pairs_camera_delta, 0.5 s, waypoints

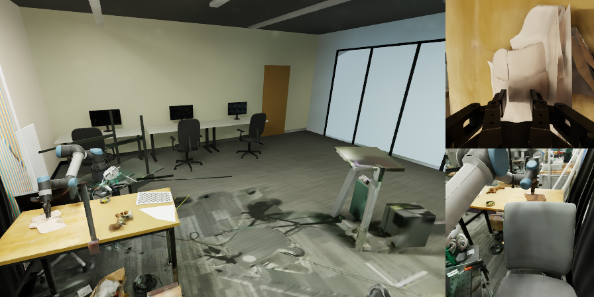R -1311 506 1649, 27 95 -17, -42 27 87, 31. Camera 1076, 0 -94 -33

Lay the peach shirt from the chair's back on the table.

position x=+1 y=+11 z=+6 rotation rx=+0.9 ry=-0.2 rz=+0.1 grip=+24
